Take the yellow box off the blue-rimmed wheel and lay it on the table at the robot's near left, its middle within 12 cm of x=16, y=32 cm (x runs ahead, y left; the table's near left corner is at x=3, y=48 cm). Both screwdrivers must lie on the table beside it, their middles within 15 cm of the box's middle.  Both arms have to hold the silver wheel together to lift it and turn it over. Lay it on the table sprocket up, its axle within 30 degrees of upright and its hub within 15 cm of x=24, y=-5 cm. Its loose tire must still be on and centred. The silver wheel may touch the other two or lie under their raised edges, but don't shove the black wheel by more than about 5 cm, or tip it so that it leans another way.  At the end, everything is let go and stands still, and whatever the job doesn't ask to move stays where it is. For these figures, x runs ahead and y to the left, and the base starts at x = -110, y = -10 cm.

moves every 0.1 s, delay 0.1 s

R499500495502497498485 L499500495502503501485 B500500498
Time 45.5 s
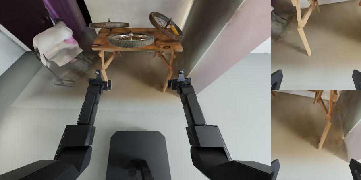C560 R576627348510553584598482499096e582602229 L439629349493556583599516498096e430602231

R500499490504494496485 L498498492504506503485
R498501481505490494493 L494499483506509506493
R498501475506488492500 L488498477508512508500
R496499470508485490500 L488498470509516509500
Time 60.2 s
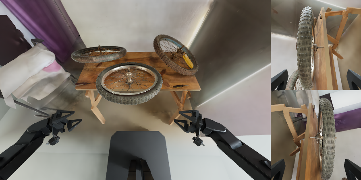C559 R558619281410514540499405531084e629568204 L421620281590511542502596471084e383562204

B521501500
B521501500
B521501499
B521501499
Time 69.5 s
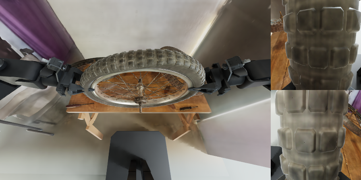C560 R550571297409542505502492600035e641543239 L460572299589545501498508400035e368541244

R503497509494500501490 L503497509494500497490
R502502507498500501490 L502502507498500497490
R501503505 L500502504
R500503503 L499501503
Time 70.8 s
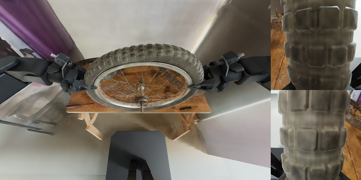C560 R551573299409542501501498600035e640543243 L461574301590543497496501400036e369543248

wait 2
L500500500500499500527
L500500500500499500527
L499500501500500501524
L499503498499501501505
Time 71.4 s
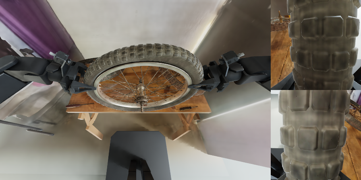C560 R551572299409541502501498600035e640544243 L461573301591541499498502400061e369543248

L499503498
L499503499
L499503499
L495511501500500498500
L491518503500499494500
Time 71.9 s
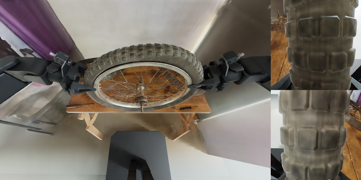C560 R551572299409541502501498600035e640544243 L461573300592540497495504400061e370546248

L487530507498497489500
L485539506498498486500
L488539507497497485500
L490535508498496486500
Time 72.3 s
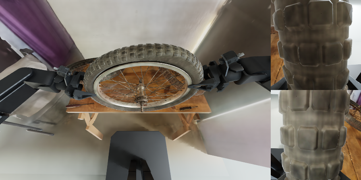C560 R551572299409541502501498600035e640544243 L457589301597522495494504400061e376560244

L493529507499497488500
L496525507498496489500e516527496
L499522507498497490500e509513502
L499525501498500493500
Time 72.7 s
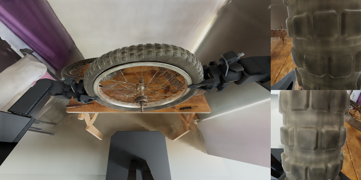C560 R551572299409541502501498600035e640544243 L456597303600509497497504400061e382572242

L503526501498499491500
L508528501498499490500e507506512
L510536501498500489500e510508518
L511543499498501489500
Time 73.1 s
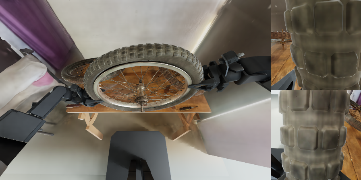C560 R551572299409541502501498600035e640544243 L458609301600493496496504400061e386576245

L515534504498499488500
L516533502497500491500
L509523504498499493500
L506517504498499496500
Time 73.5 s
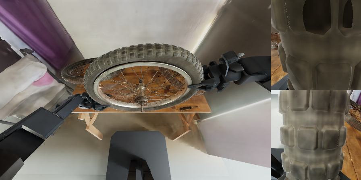C560 R551572299409541502501498600035e640544243 L465621302597475497497502400061e393582252

L502509503e503499509
L500504503e499497507
L497501502500500502460
L495502502501499502460
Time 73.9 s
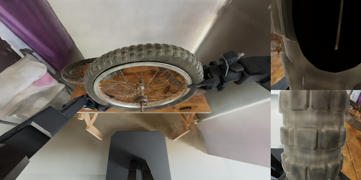C560 R551572300409541502501498600035e640544243 L466622302596474497497501400042e395583254

L495501502501499501460
L496501502501499501464
L497501502500499501465
L497501501500500501465
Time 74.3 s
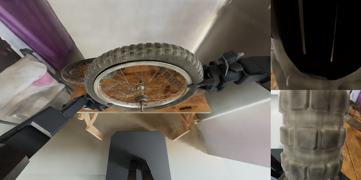C560 R551572300409541502502498600035e640544243 L466622302597474497497501400036e395583254

L497501501500500501465
R500501500500500500527 L497501502
R500501500500500500527 L497501502
R500501500500500500524 L497501502
R500501500500500500506 L498499502
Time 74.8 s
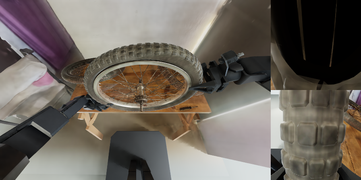C560 R551572300409541502502498600060e640544242 L466622302597474497497501400035e395583254

L498499501
L498499501
hold
R504509500500500502500
R508516500500501505500
R512527504498502510500
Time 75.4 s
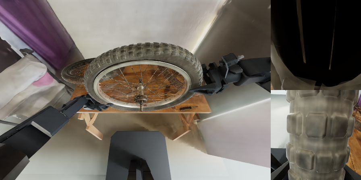C560 R553577298407537501500497600061e639549240 L466622302597475497497501400035e395583254

R512532505499502513500
R510535509498504514500
R509533508499503514500 Le496494505
R506527510500503512500 Le496494506
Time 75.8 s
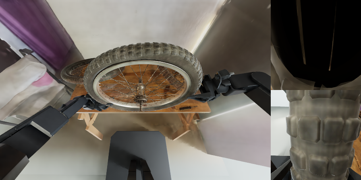C560 R557590297403523499499497600061e634561237 L466622302597475497498501400035e395582254

R502521510499504512500e484527497
R502518508500503509500e492511502
R503519502499501505500
R499518503499501507500
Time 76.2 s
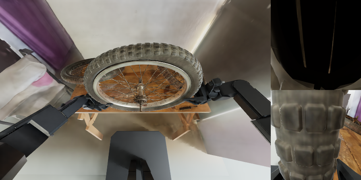C560 R558598300401510502502497600061e628572236 L466622302597476497497501400035e394581256

R494519502499501509500e496504509
R493524502499501510500e497500513
R495534498498498506500 Le497495505
R492531506499500510500 Le497494506
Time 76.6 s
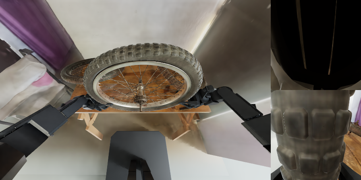C560 R556609299400494502502498600061e624576239 L466622302597475497497501400035e394581256

R484532507500500513500
R480531505499500511500
R483528504498500508500
R491517506499500506500
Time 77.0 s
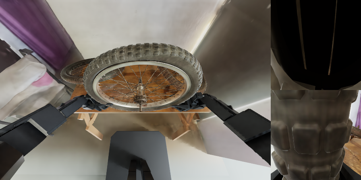C560 R550619299402479501502498600061e619581244 L466622302597476497497501400035e394580257

R493512507500501504500
R496506506e497499512
R497502505e500496510
R500498505500499499460
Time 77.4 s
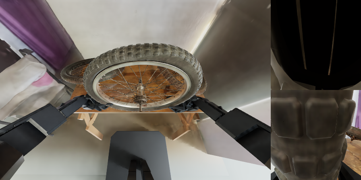C560 R547623299403474502502499600061e615583247 L466622302597476497497501400035e394580257

R502497507501500499460
R502498506501500499460
R503498506502501499463
R502498506501501500465
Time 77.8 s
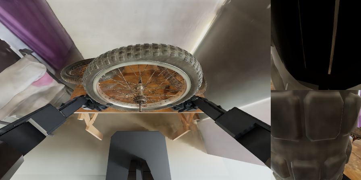C560 R547623299403475501501500600035e615583248 L466623302597476496497501400035e394579257

R503498506501501500465
R503498506501501500465
R502498506
R502498506
R502498506
R502498505
R502498505
R502498505
R502498505
R502498505
R502489502 L501491497
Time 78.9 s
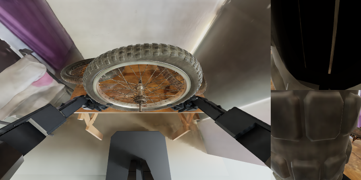C560 R547623299403475502502500600035e616582247 L466623302597476497497500400036e392579256

R502480499 L500482494
R503465491499500501490 L499467486499500499490
R504453486498500502490 L501454482497501497490
R505445483498500503490 L501445480497501496490
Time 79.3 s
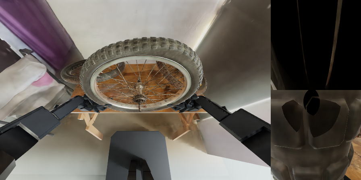C560 R546614295402478504502508600035e620579241 L465614297598480501499492400036e386575249

R505444483496499503490 L501442480496501496490
R504447481496499504490e522479478 L499445479496501496490
R504451481496500504490e523474483 L499448479495501497490
R504454477493499503490 L499451476493500497490
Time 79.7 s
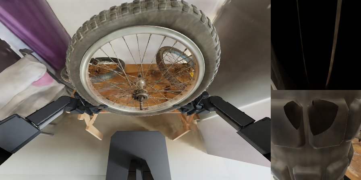C560 R546599289403477506502518598035e627573233 L465599290598481503499482402036e379567242

R503457475491499502490 L498454474491500497490
R503460470488499503490 L498456469487500497490
R504461466485498502490 L499458466485500497490
R504467466483498502490 L499465463483501498490
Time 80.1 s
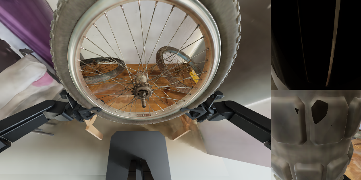C560 R546586278403476511501537593035e636560228 L464584280598481509501463407036e371553236

R503472466482498502490 L500470464482502498490
R503480469481499501490 L499478466481502498490
R503484470481499501490 L500483468481501498490
R504490473481499501490 L500488471481501498490
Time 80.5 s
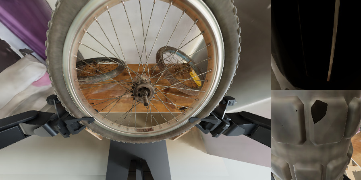C560 R545579265404479517500564577035e642546226 L464577266598486514502437423036e366538234

R503494476481499501490 L499491474481501498490
R503498479482499501490 L499496478481501498490
R504500481482499501490 L499499480481501498490
R503502485484499501490 L499502483483500498490
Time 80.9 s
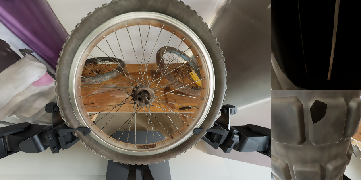C560 R545581258404483521499580559035e643541226 L464578259598490517502420440036e365533234

R503503487485499500490 L499503486484500498490
R503504491486500500490 L499504490485500498490
R503505492487500500490 L499505491486500498490
R503507494487500500490 L499508493487500498490
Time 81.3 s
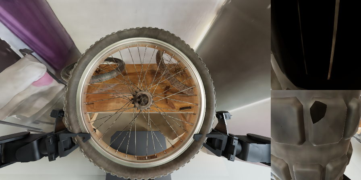C560 R545584253404488524498591540035e643541226 L463582255598494519503409459036e365533234

R503509496488500500490 L499509494487500498490
R503511499488500500490 L499512497487500498490
R504513501489500500490 L500514499488500498490
R504515505489500500490 L500516502489499497490
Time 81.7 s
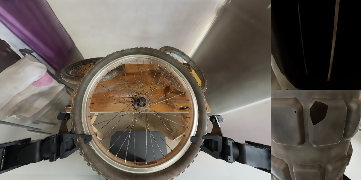C560 R544591251404493526498598518035e642544227 L463588254598500520503402481036e365536234

R503516508489500500490 L500516506489499497490
R503520511489500500490 L499520511488500498490
R503522515488500500490 L499523514487500498490
R503527523488500500490 L499528519487499498490e507525500
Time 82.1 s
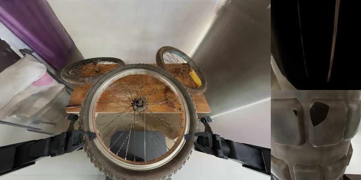C560 R544599254404498527498600498035e641549228 L462597256598504520504400501036e367542235

R503530527487500500490 L499531524487499498490e508528502
R502525528492501500490 L499526526491498498490
R503518527496501500490 L500519526495499498490
R503510524498501500490 L501511522498499498490
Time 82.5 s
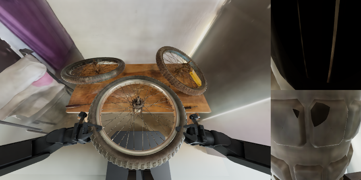C560 R543612261403503526497598478035e638556231 L462610264598508519504402521036e369550236

R504506520501501500490 L501506518500499498490
R504501516 L501501513
R504499514502501500490 L501500513502499498490
R504497514 L501499511501498497490
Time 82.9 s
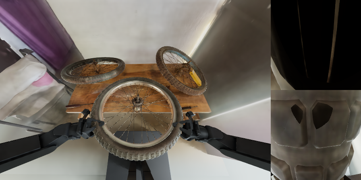C560 R543615265404504526498597476035e636560232 L462614268598509518505403524036e371555233

R503497512502501500490e500503490 L500497512502497497490e508520462
R503498513502500500490e498510471 L500497512502496497490
R504497517502503502490 L501496516503498498490
R503498523502504502490 L501499522502497497490
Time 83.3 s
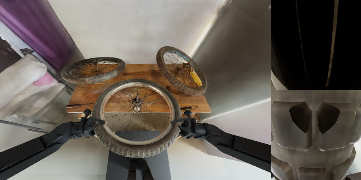C560 R543618267403506524499596472036e634564226 L461617270598510518505404527036e374561223

R503501527502503502490 L500502525501498497490e517528478
R504502536502503502490e482527478 L500503532502496497490
R504502540502503502490 L500503537502496497490
R503498543504504501490 L499499542503497498490e518527502
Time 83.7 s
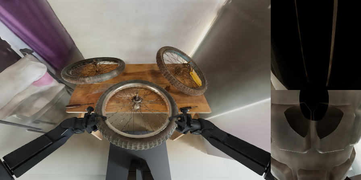C560 R542623276403505523498595468035e627574217 L461621279598511516505405532036e379570219

R504499544504504500490 L501500542503496498490
R508498538503503500490e486517502 L505500535502496497490
R510500532502503500490e486517498 L507501529501497498490e521526502
R511501525502504499490 L507503521501497498490e523527494
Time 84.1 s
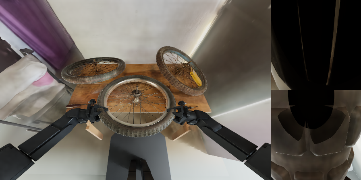C560 R543624285403505522497595468035e623579218 L461622288598511516505405532036e383577221

R511500521502503499490 L508504516502496496490
R510500517502502499490e489511494 L507506512501496496490
R510502516502503499490e485514490 L507506513501497497490e523522494
R510503514502505499490 L506506513e525523492
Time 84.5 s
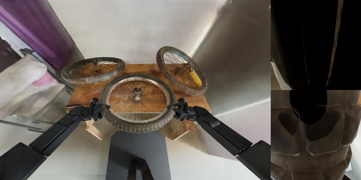C560 R545626290403506522499595469035e619583217 L463625292598508517503405531036e390584219

R509502511501504499490 L506505510500497498490
R509501508e492507494 L506504506499497498490
R508501507e492507493 L505504505499497498490e512510496
R508502507501503499490 L504504505500497498490e511509496
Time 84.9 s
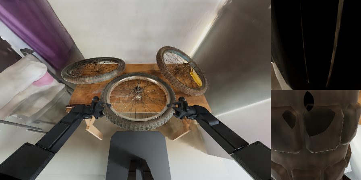C560 R546626292403506522499595469035e617586216 L464625294598508517502405531035e393587218

R506501505 L504504503500497499490
R506502504 L504504502499497499490
R506502503 L504504502499497499490
R506502503 L504504502499497499490
R506502503 L504503502499497499490
R506502503500503500540 L504504502499497499540
R506502503500503500540 L504504502499498499540
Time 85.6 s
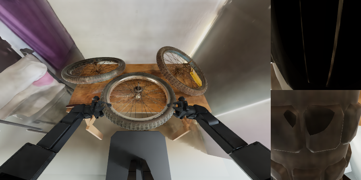C560 R547626293403507524499595469050e616586216 L463626295598509520502405532051e394588218

R505502503500502499540 L504502500500499498540
R499499499500500500519 L507499499501500498519
R497498498500500501505 L507499499
R497498498 L505499498
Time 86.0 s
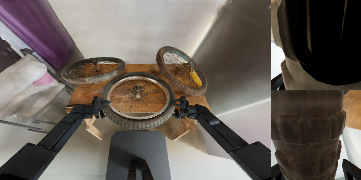C560 R548626294404507525499595469078e616586215 L464626295598508520501405532079e395588218

R498500498 L503499498
R499500498 L502500498
R499499498
hold
